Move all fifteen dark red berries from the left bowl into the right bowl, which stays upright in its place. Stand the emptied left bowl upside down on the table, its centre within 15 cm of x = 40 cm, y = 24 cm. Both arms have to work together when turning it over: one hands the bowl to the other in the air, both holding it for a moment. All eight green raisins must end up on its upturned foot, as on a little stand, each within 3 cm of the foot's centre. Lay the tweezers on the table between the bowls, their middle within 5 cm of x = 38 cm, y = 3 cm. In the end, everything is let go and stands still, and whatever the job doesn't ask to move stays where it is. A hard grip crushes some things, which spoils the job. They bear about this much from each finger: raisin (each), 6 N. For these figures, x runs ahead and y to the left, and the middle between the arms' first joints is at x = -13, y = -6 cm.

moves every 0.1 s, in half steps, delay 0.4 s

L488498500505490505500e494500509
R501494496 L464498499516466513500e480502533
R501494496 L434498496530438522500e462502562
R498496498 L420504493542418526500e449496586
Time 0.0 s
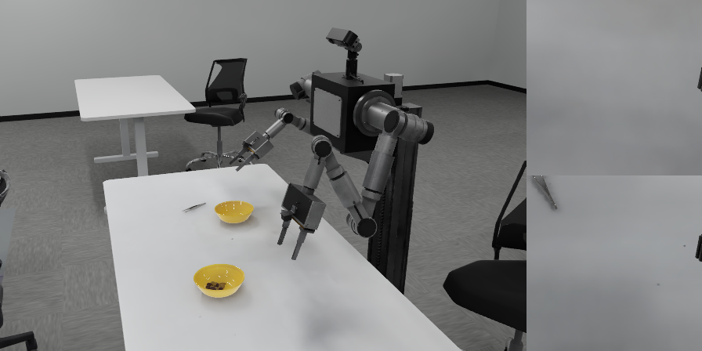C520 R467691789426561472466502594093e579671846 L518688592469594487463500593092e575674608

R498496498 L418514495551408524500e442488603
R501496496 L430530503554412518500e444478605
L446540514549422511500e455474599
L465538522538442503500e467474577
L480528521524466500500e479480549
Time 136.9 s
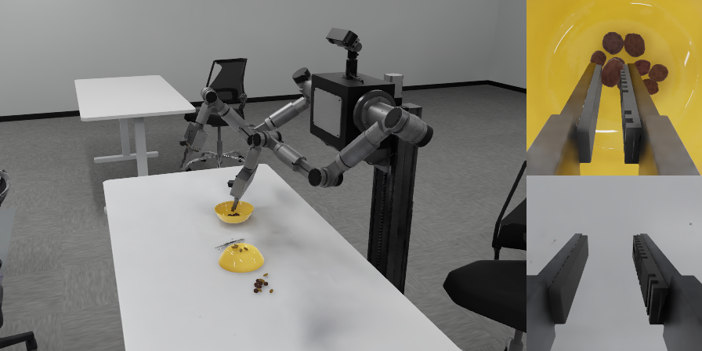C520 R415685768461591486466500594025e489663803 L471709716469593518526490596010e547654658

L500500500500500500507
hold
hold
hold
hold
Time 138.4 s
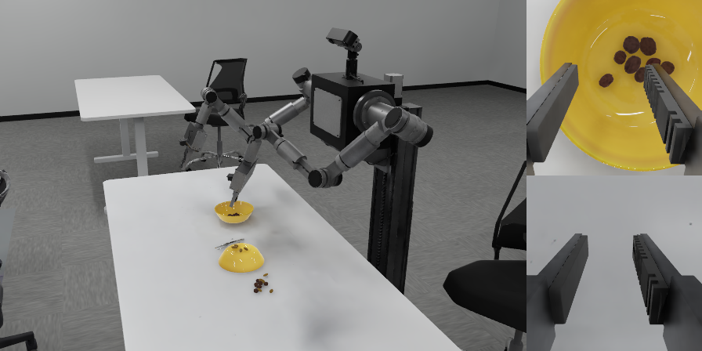C520 R415685768461591486466500594025e489663803 L471700711468593519526489596035e547655657

L488498475500492500500e501502496
L479496447500484498500e500502492
L470492419500476498500e501504486
L465494396500468498500e499506482
L465494371501462496500e500506480
L475496353501458494500e502506478
L485500332501452492500e503508474
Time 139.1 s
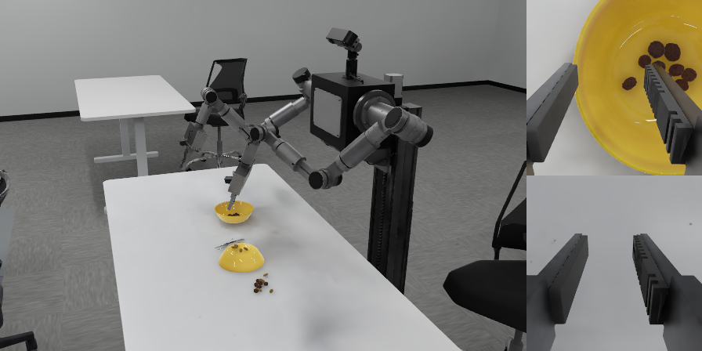C520 R415685768461591486466500594025e489663803 L469701703468593517518488598035e547656655

L499506321504448491500e503508472
L518510316502446490500e505510472
L539514314502444488500e505508474
L558518322505442487500e504506476
L574520331505442485500e504506476
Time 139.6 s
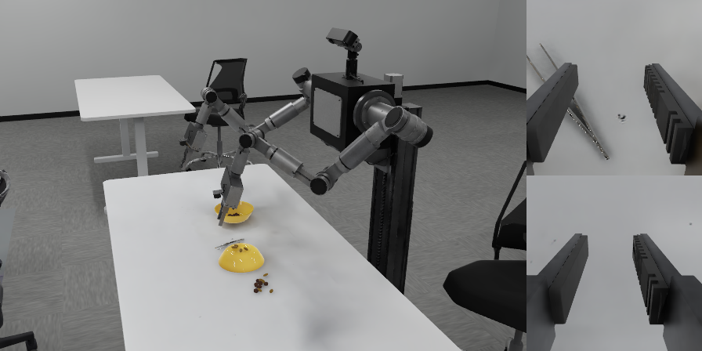C520 R415685768461591486466500594025e489663803 L462701665469595506479487597035e548657650

L589522348505444483500e504504476
L597524374505448483500e504504480
L599522394507452485500e505504483
L597520414507456485500e503502484
L585516437507462487500e502500488
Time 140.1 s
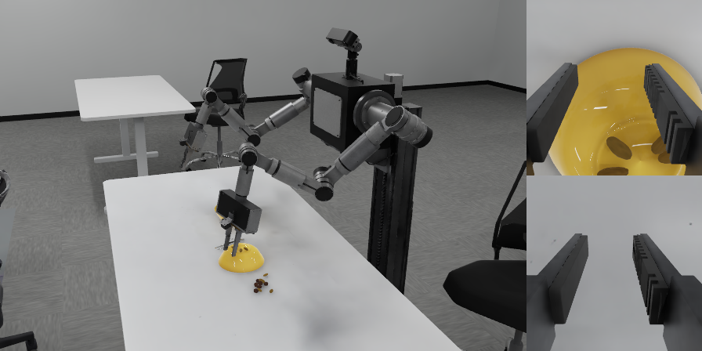C520 R415685768461591486466500594025e489663803 L477705618481598497432490572035e549659643

L574514453506470489500e502500490
L555510468505478493500e501500492
L532506484503486496500e501500496
L511502494e500500498
hold
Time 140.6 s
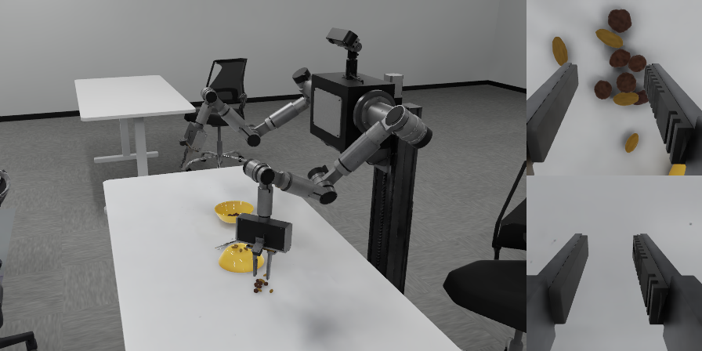C520 R415685768461591486466500594025e489663803 L502711594497600498408498538035e550660639

hold
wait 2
L500512500500498500484
L500524500500498500484
L500528500500498500491
L502520500
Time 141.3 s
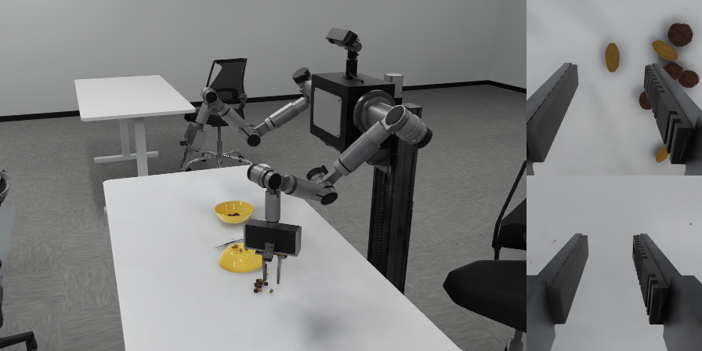C520 R415685768461591486466500594025e489663803 L507712590499600500405499530035e550660638

L500516500
L500518500
L500518502
L500516500
L500510500
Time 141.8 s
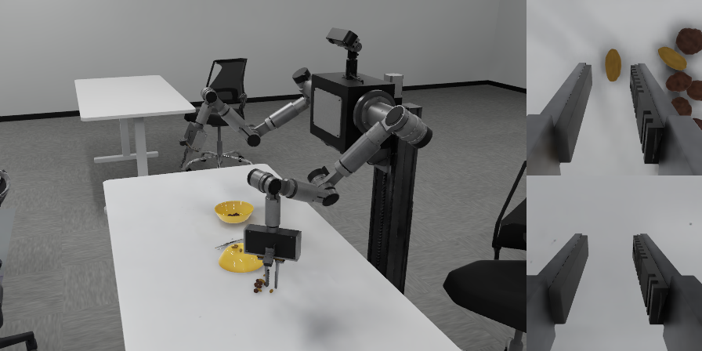C520 R415685768461591486466500594025e489663803 L507716590499600499404499529021e552662639

L500508500
L500504500500498500488
L500500500500498500488
L500500500500500500494
hold
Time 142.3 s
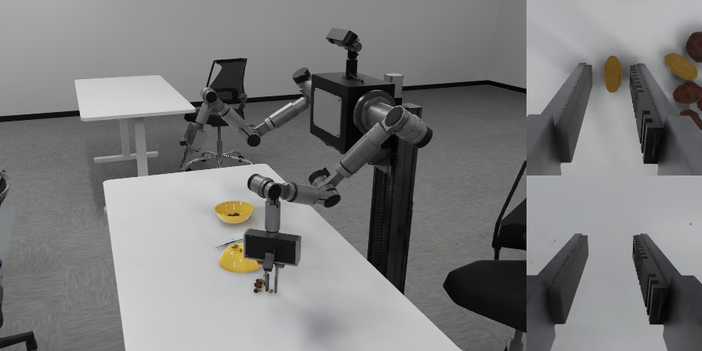C520 R415685768461591486466500594025e489663803 L507720590499600499404499529020e553663639

hold
hold
L500488500
L500476500
L500448500
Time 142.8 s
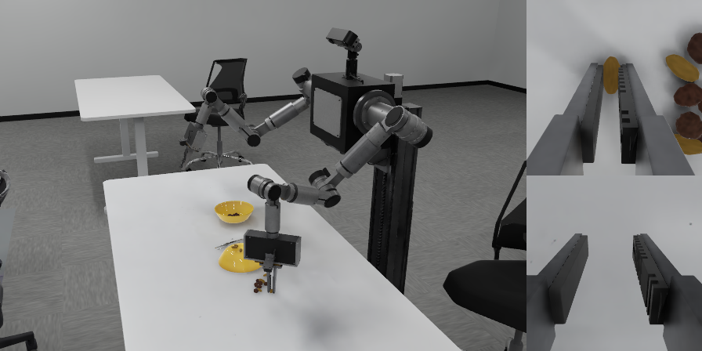C520 R415685768461591486466500594025e489663803 L507720590499600500404499528008e552662639

L500426500
L498452498
L498486500
L500500500
hold
hold
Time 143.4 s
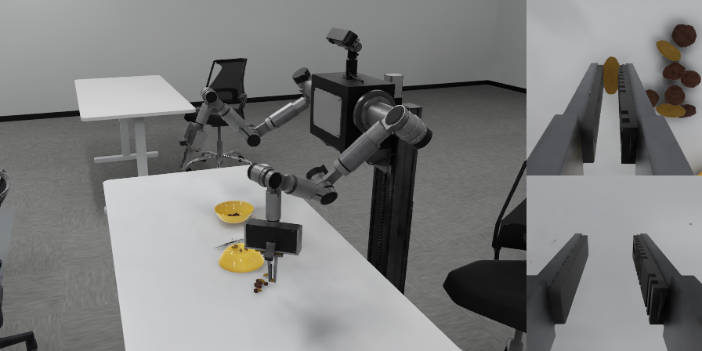C520 R415685768461591486466500594025e489663803 L508710590499600500404499528008e550660638

L490498508500508500500e498500500
L466490530500532502500e498498500
L440484560499560504500e497500504
L426482590499582506500e497500506
L428482615499596504500e496500509
L442486627498600500500e496498509
L459490633498600498500e496498511
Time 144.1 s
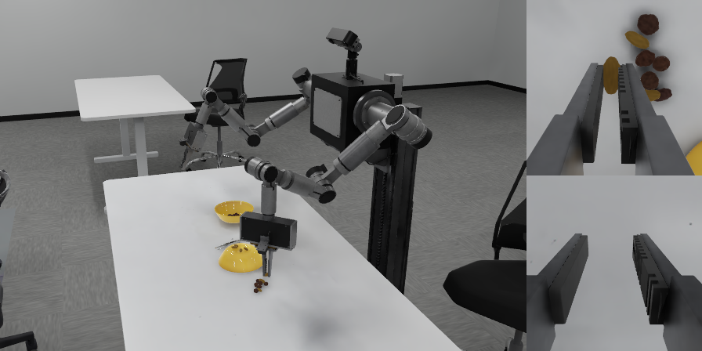C520 R415685768461591486466500594025e489663803 L502707594498600499410498544008e549659638

L480496616499586496500e496498509
L495500593499568496500e497498507
L500502557499542496500e499500506
L500502522498516498500e497498504
L499500504
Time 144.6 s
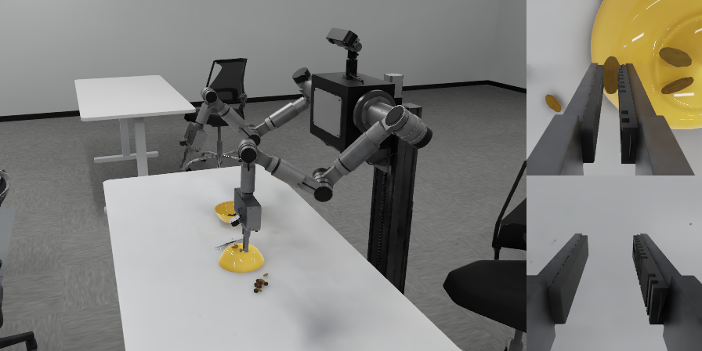C520 R415685768461591486466500594025e489663803 L486703625497600500478499597008e548658640

hold
hold
hold
L506508503
L509516504
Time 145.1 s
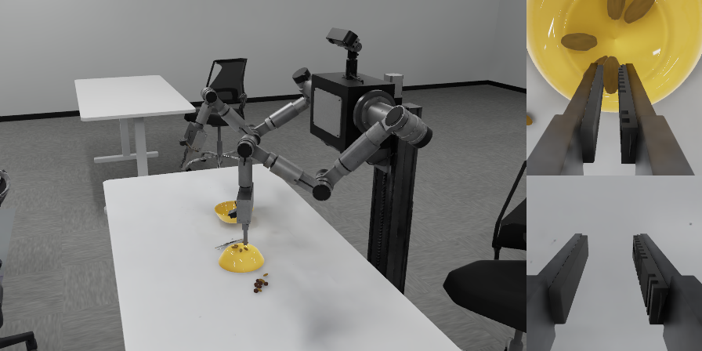C520 R415685768461591486466500594025e489663803 L486704636499600500504500600008e548658641

L508512501
L502504500500500500505
L500500500500500500505
hold
hold
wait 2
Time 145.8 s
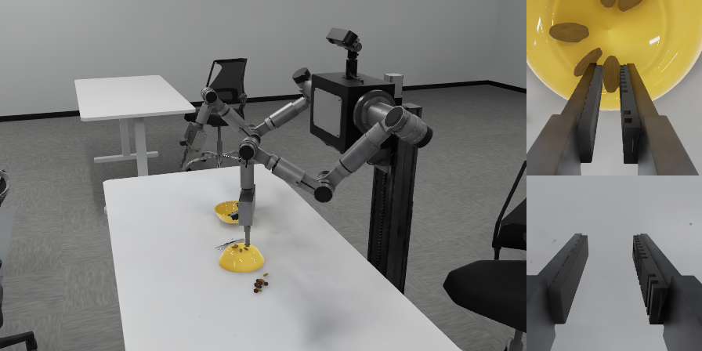C520 R415685768461591486466500594025e489663803 L488706637500600500504500600011e549660642

L500488498
L500476500
L502458500500500500523
L500440500500500500523
L498460500502498500514
L498488502
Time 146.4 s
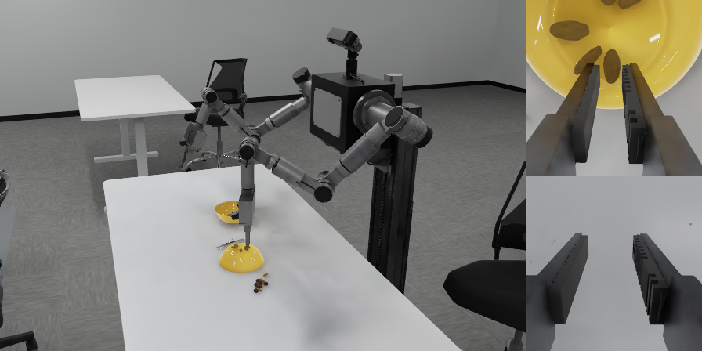C520 R415685768461591486466500594025e489663803 L488705636500600500504500600012e549659642

hold
hold
hold
L500504492500504500500e501502492
L498516469498516502500e506510467
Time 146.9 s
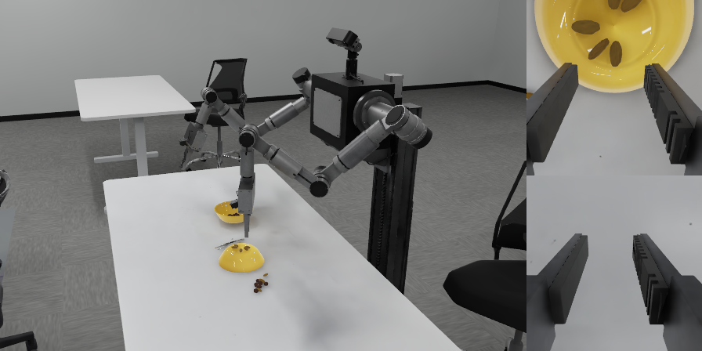C520 R415685768461591486466500594025e489663803 L488695636499600500503500600035e546656641

L495528438497530504500e512518433
L500536413497540504500e522520404
L510540394498548502500e532518384
L519540388498552500500e541510377
L530538384496554499500e551502371
L541532390498554498500e558494376
L549524399501548496500e559486389
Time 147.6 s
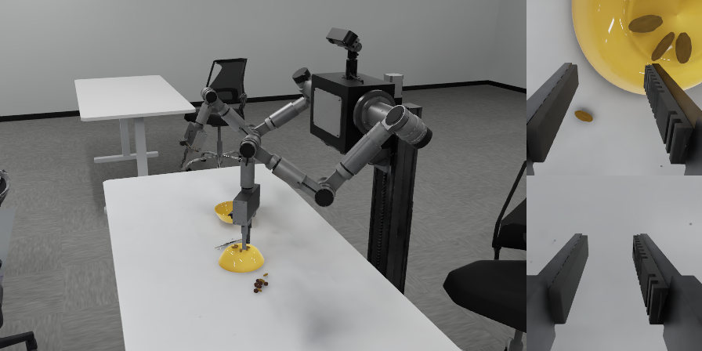C520 R415685768461591486466500594025e489663803 L487702622497600499529502596035e549658626

L548516417501540496500e554480406
L540512440501530496500e543482431
L525506466500516498500e527488462
L511502486e513496484
L503500496
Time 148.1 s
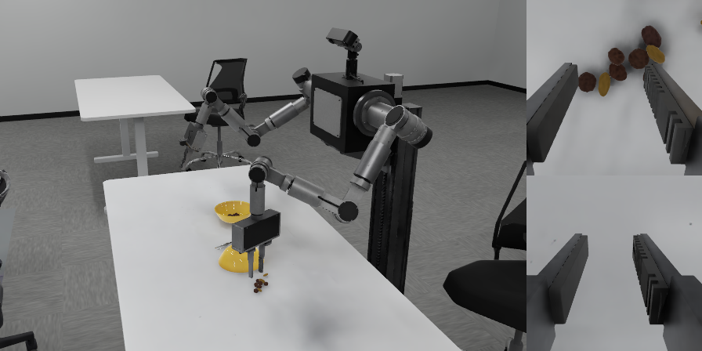C520 R415685768461591486466500594025e489663803 L497710595498600500571502570035e562658596

hold
hold
hold
L500512500500500500477
L502520498500500500477
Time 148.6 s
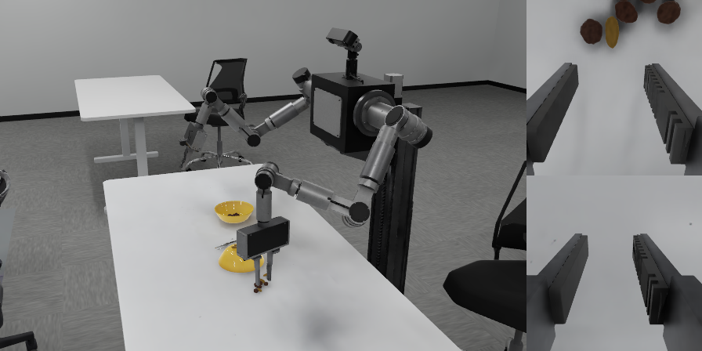C520 R415685768461591486466500594025e489663803 L501711588499600500578501563035e567656588

L502522498500500500486
L502520498
L500514498
L500514498
L500514500
L500512500
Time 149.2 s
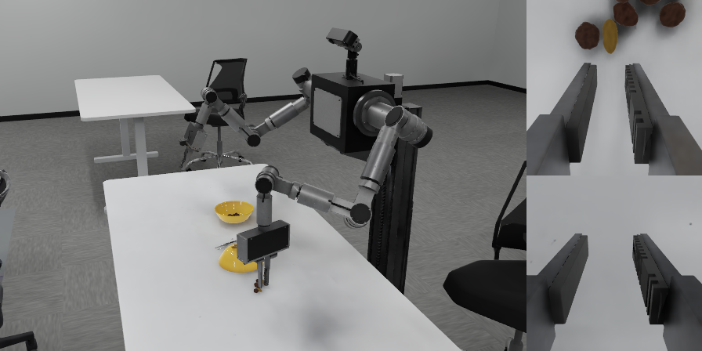C520 R415685768461591486466500594025e489663803 L501715588499600500578501562015e568657588

L500510498
L500510500
L500510500
L500508500
L500506500
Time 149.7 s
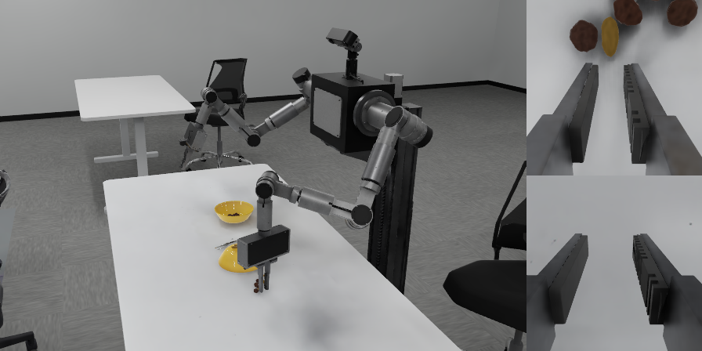C520 R415685768461591486466500594025e489663803 L501718588499600500578501562014e569658588

L498504502
L495502503
L495500505
L495498505
L495500505
